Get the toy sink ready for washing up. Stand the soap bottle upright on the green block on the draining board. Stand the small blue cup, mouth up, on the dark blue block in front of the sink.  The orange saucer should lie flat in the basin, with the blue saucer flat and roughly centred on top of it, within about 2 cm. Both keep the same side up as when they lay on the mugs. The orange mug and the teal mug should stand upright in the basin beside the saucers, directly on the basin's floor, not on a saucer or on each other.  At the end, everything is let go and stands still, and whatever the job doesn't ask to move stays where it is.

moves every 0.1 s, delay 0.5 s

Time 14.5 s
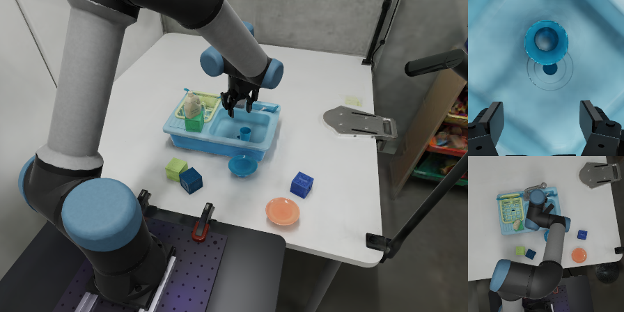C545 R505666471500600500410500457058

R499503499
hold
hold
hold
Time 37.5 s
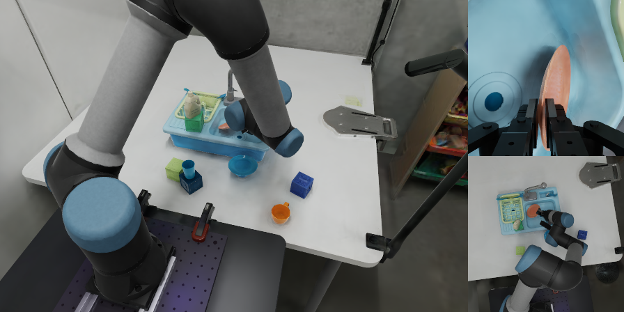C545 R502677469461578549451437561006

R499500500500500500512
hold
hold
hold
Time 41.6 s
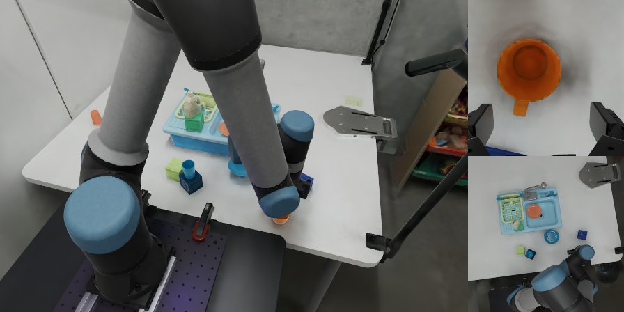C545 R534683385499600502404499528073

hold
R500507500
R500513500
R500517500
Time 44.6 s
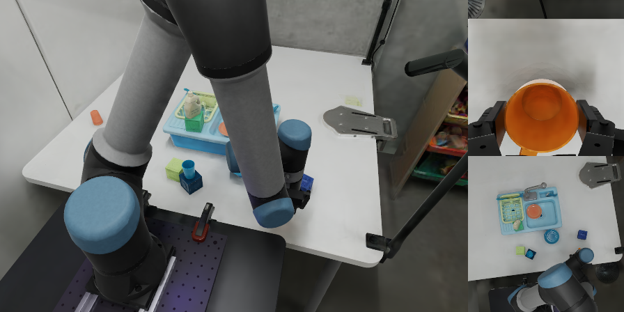C545 R533685383500600500404500527052

R477470518
R491487508
hold
hold
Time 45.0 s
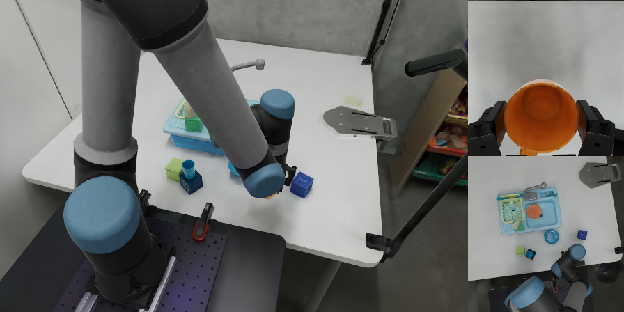C545 R521668394500600500404500527052

R503499506500498500490
R509498519500492500490
R517498539500484500490
R522498559500477500490
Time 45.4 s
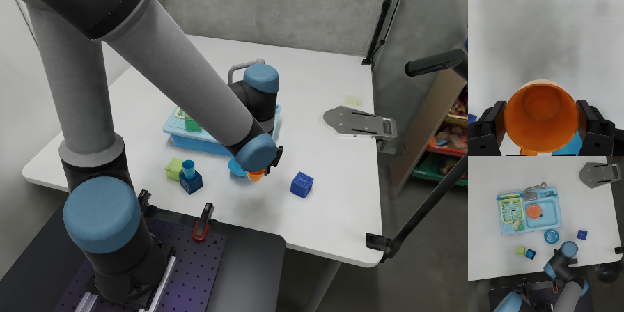C545 R515660398500600500404500527052

R522500577500472500490
R516502590499469500490
R508505598499467500490
R499508599500467500490
R491510594500469501490
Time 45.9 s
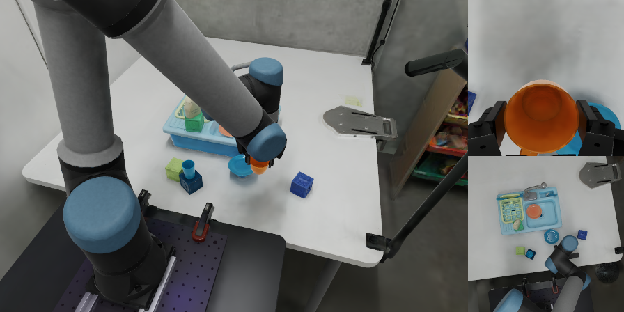C545 R520660410500600500401500510052

R484511582500473501490
R483510565499479500490
R487507540500487500490
R493504518500494500490
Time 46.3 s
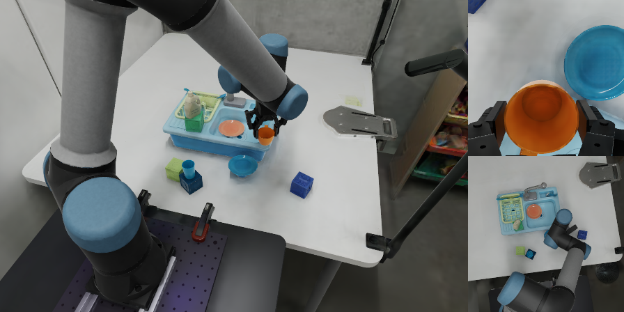C545 R525660444501600500405501470052

R497502504
R499502501
R499502500
R499502500
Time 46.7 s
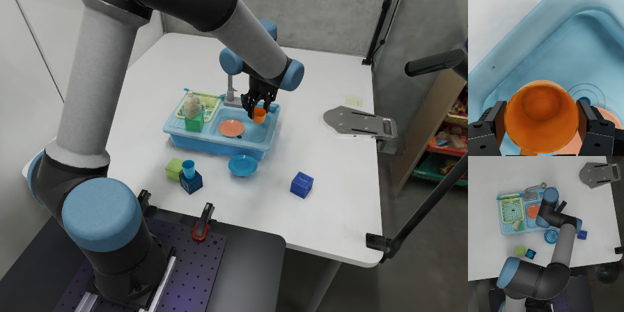C545 R520663470501600500417501445052

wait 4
R500506500
R500512501
R500517501
R499517500
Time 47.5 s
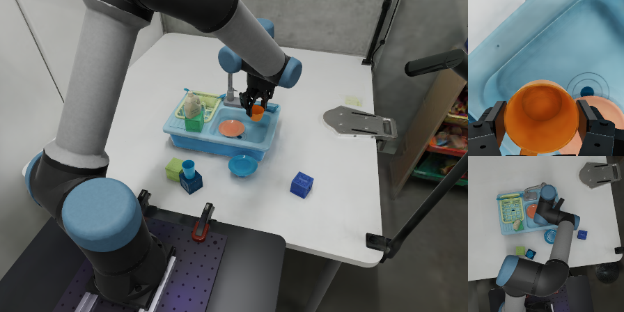C545 R519664471500600500418500443052

R499517500
R499512500
R500512500
R500513500
R500517500
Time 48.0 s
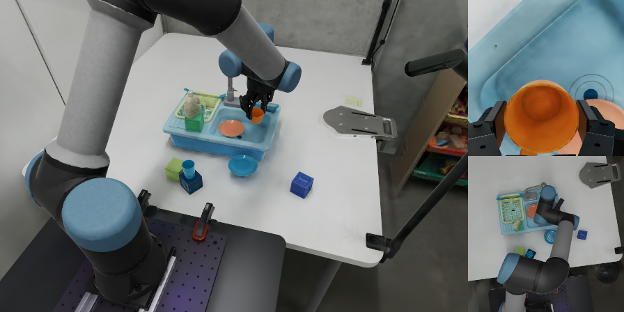C545 R519669471500600501418501443052

R500517499
R500517499
R499512499
R500509499
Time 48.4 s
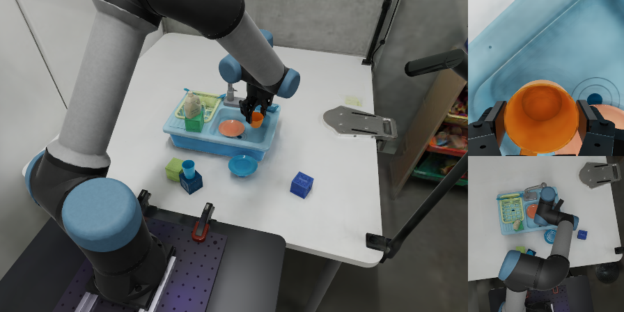C545 R519673471500600501418501443052

R500508499
R500508499
R500506500
R500502499
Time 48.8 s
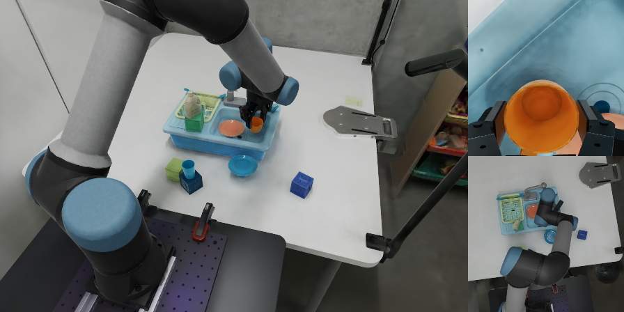C545 R519679471500600500418501443052

hold
R500500500500500500514
R501500500500500500512
R501499500500500500512
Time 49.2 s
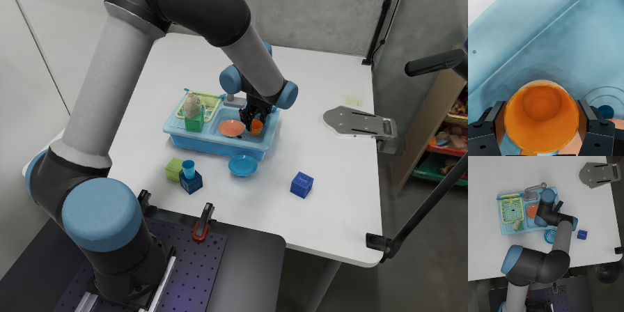C545 R519681471500600500418500443052

R501499500500500500508
hold
hold
hold
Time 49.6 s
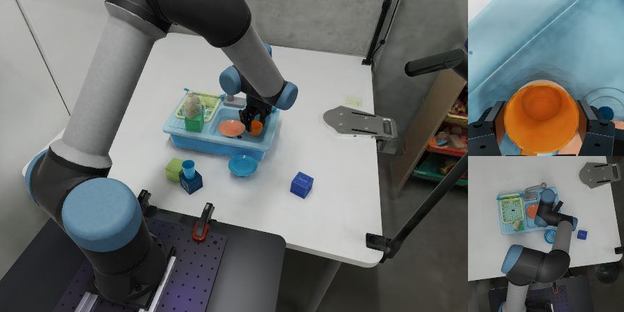C545 R519682471500600500418500443056

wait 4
R500494500
R500488500
R500467500
R500450500
R510446491
R519455482
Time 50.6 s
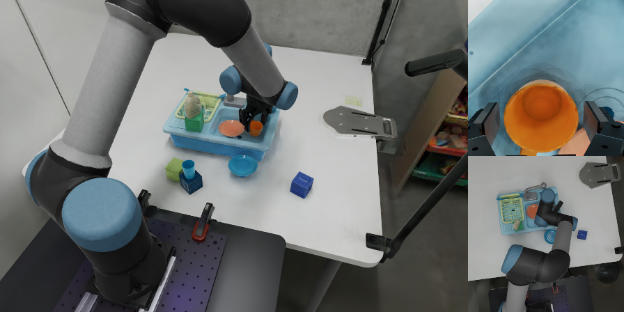C545 R519681471500600500418500443064

R526462474
R525463474
R525463473
R524464473
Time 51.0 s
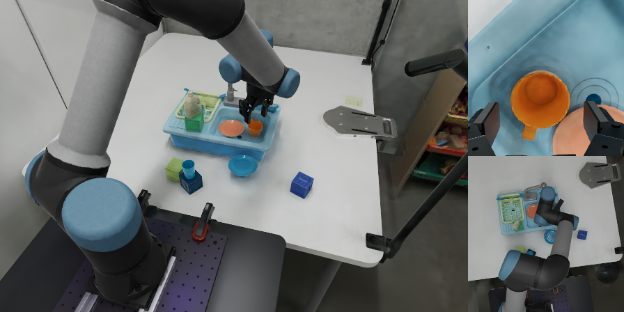C545 R519667470500600500418500443064

R515477482
R505491492
hold
hold
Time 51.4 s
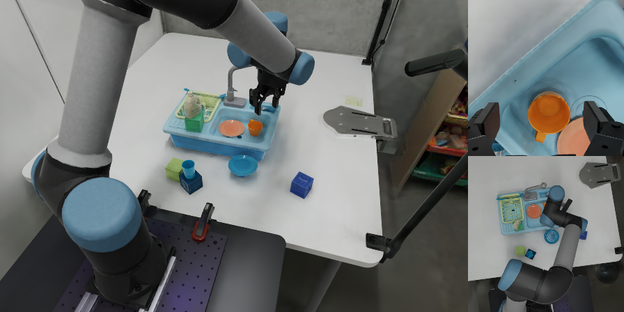C545 R529653461500600500418500443064

hold
hold
hold
R499505495500502503500
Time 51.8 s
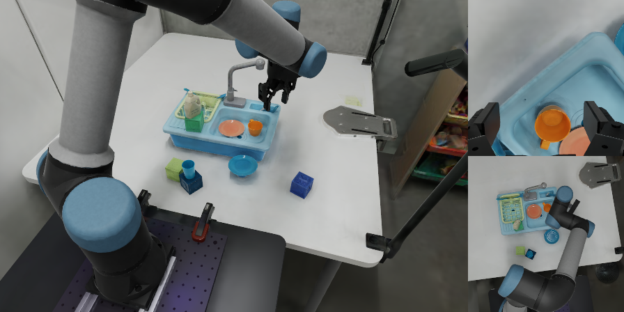C545 R533648457500600500418500443064

R499519481499508510500
R496537461498517520500
R491551443498527530500
R484554434499535538500
R478548433500541543500
R476538439500545545500
R478525449501546544500
R484514461501545541500
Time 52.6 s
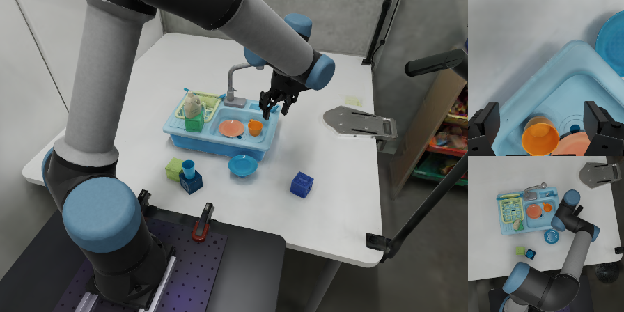C545 R531658445479598501411481459064

R490505471502540536500
R497501480502532529500
R500500488501520518500
R500501494500509509500
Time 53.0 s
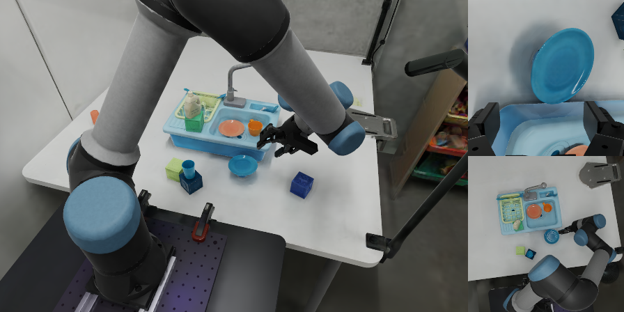C545 R524672423437574526425434506064

R499502498500502503500
R499502499
R500502500
R500502499
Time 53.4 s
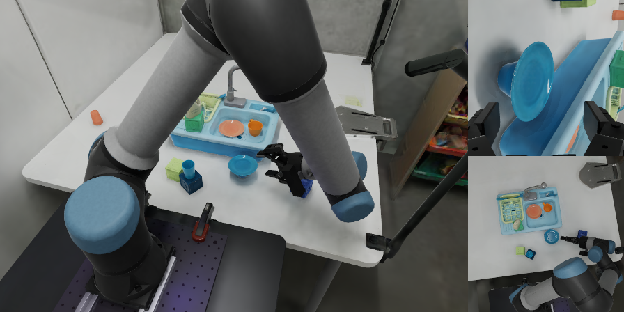C545 R522672415432547556463412528064

R500502499
hold
hold
hold
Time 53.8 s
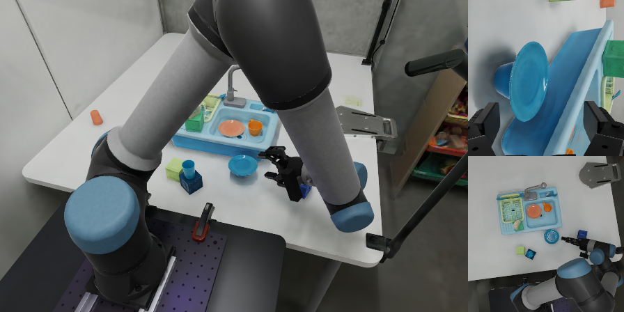C545 R521672414432545557465411529064

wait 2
R498505502500500500480
R495510505500500500480
R493514506500500500480
R492514507500500500495
R491514506
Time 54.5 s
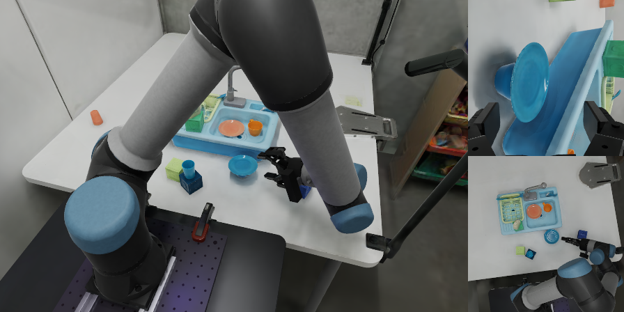C545 R521673414432545558466411529064

R490513507
R492510505
R491508507
R489508508
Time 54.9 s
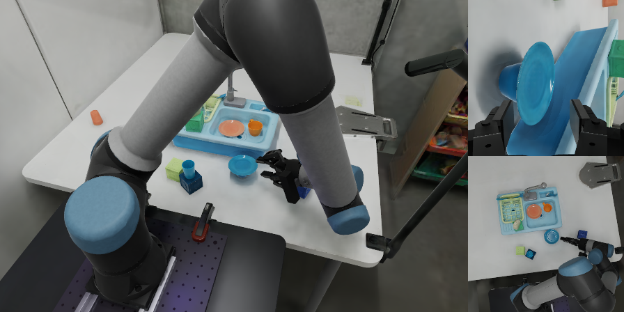C545 R520677416432545558465411529043

R487509510
R488507509
R490505507
R492503505
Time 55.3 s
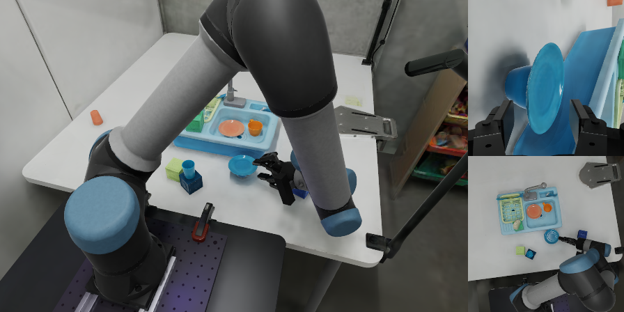C545 R518681418432545558465411529043

R494503503
R496502502500500500460
R497501501500500500460
R497500501500500500460
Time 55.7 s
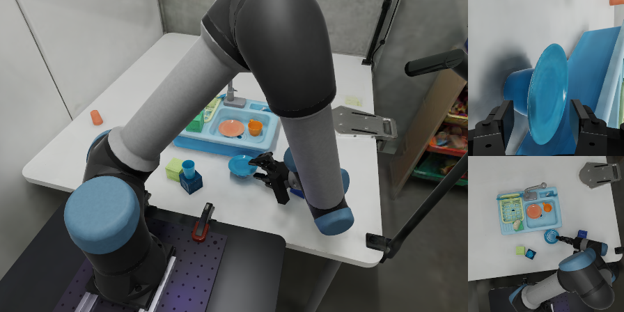C545 R514683421432545558465411529043

R497500501500500500472
R498500501500500500486
R499500501500500500494
R499500500500500500494
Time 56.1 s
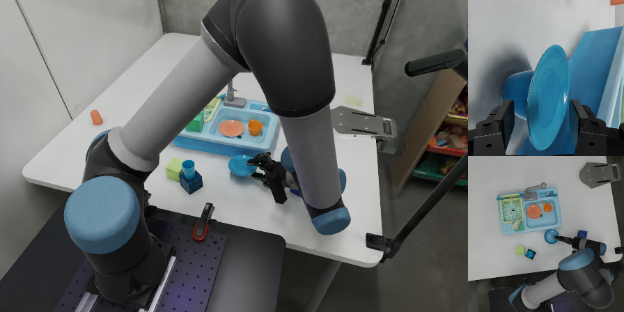C545 R513684421432545558465411529028

R500500500500500500494
hold
hold
hold
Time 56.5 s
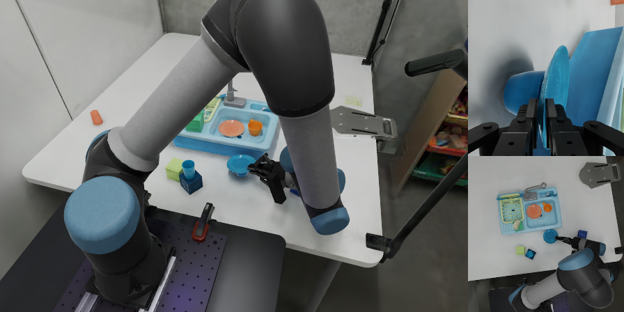C545 R513684421432545558465411529006

hold
R500494500
R500488500
R497482489
R495481479
R495470481
R499460492
R500453499
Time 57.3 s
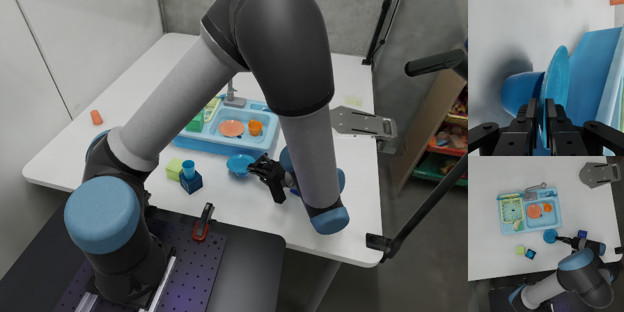C545 R513682421432545558465411529006

R501453500
R500453500
R501453500
R500470500
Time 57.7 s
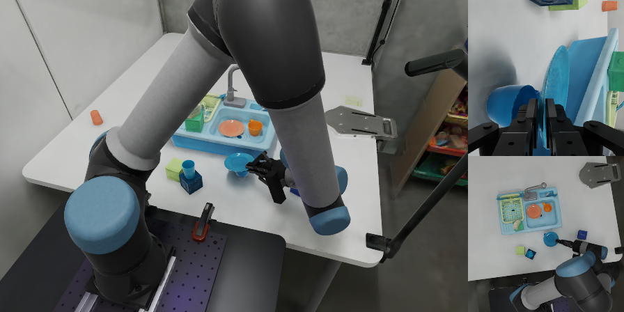C545 R511673416432545558465411529006

R501487500
hold
hold
R501500501499500499494
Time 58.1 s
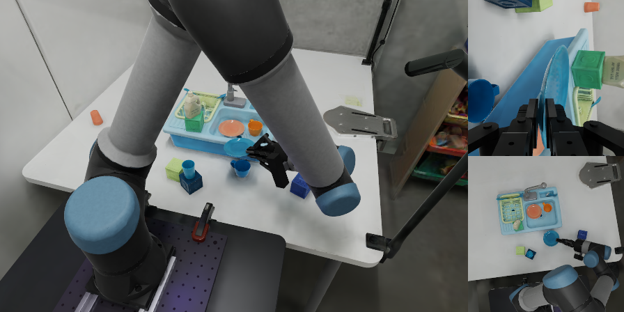C545 R511656416432545558466411529006

R502503506497500498494
R502507514494500497494
R502511523492500496494
R502513531490501495494
R502514537489502493494
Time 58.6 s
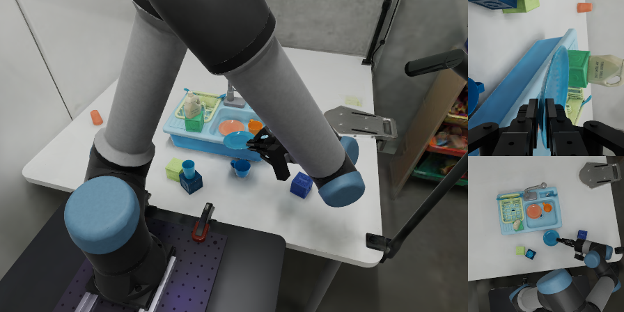C545 R511653416432545558465411529006

R500513543489503492494
R498511548490504491494
R495507551492505492494
R492504553494506492494
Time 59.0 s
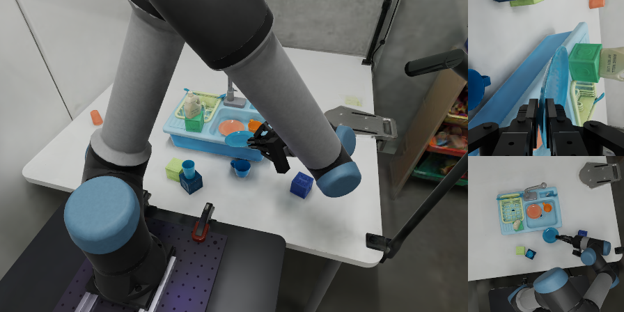C545 R512656423435554554461416537006

R489500552495507493494
R487497550497507493494
R486495545498507495494
R486495538500505496494
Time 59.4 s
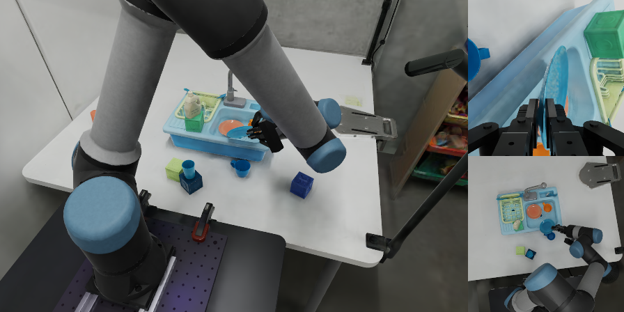C545 R512659440444567549455426550006

R488496529500504498494
R492498518
R496500508
R499501502
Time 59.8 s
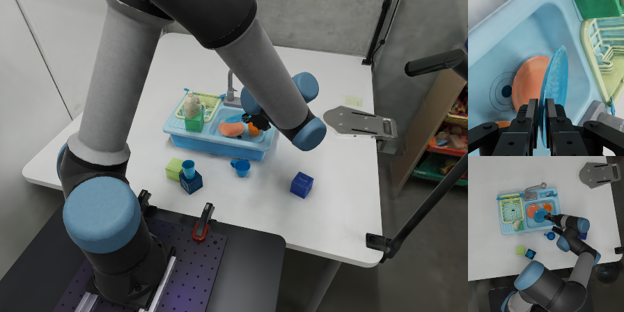C545 R507658459455574550453432557006

hold
hold
hold
hold
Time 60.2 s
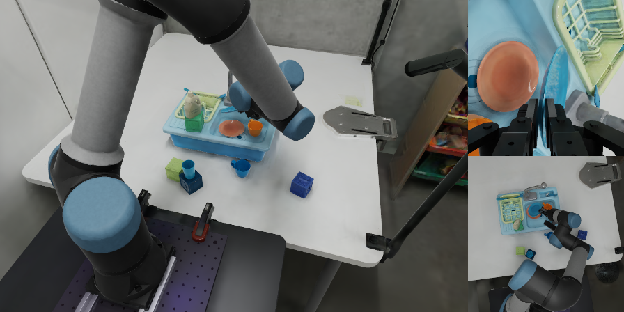C545 R504657466458574552454433558006

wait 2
R499507501
R498512502501500500494
R498517503
R497516503502501501494
R497517502
R497514502
R497515502501500501494
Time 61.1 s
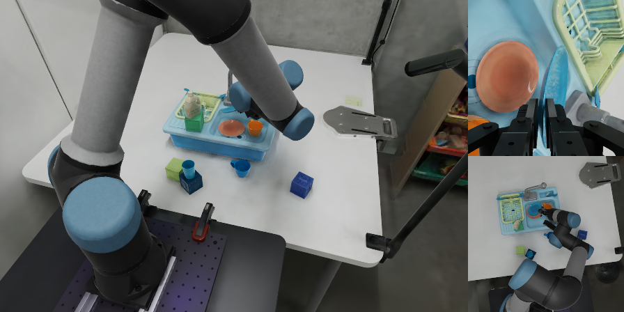C545 R504659467458574552454433558006

R497515502
R497516502501500502494
R497516502
R497516503501500502494
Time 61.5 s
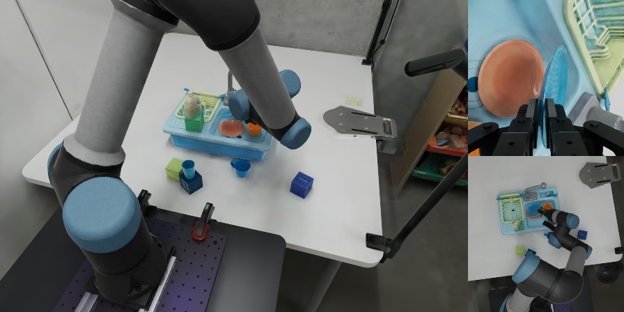C545 R503664468458573554454432557006

R497514503
R498511502
R499509502
R499507502
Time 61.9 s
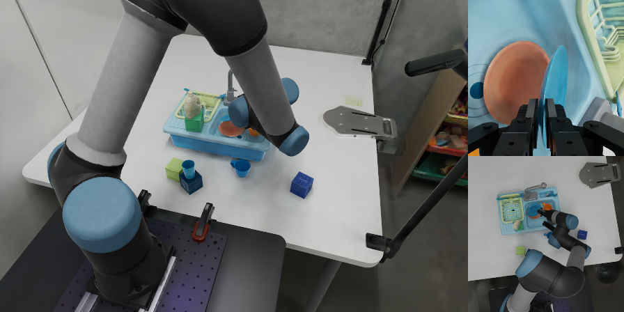C545 R503670469457572555456430557006

R499505501
R499502501
hold
R500500500501500500540
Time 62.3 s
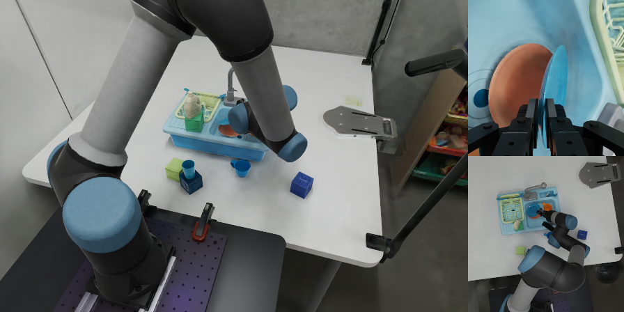C545 R502674469456571555456430556006

R500500500501500500540
R500500500501500500540
R500500499500500500534
R500500499500500500523
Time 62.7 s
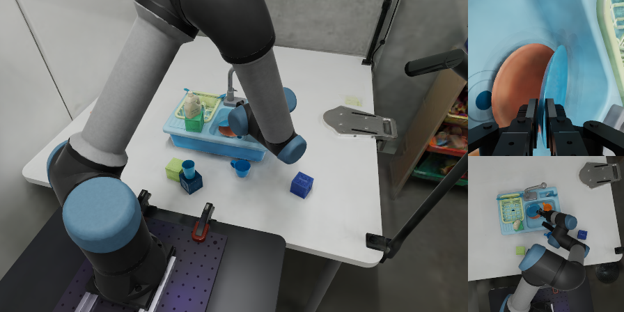C545 R502676470456571555456430556006

R500500499500500500512
hold
hold
hold
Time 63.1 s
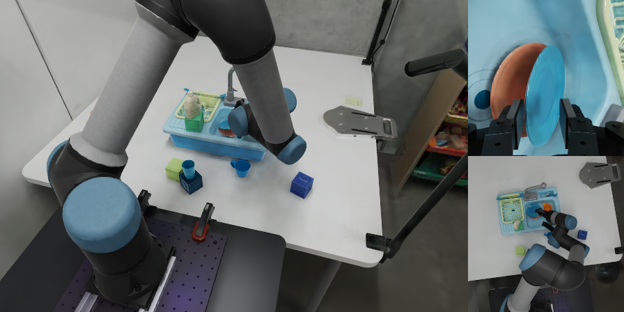C545 R502676470456571556456429555040

hold
hold
hold
hold
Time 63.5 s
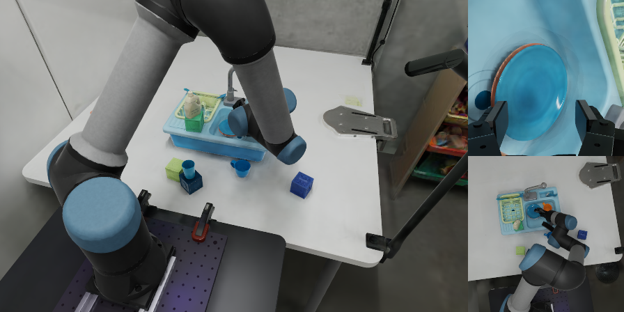C545 R502676470456571555456429555052

R503493497
R505486494
R508466491
R508450491
R507449483
R505460475
R505469469
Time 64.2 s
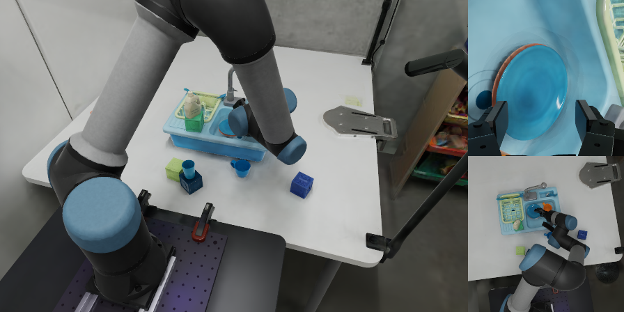C545 R502674469456571556456429555052

R505469469
R503480481
R501491492
hold
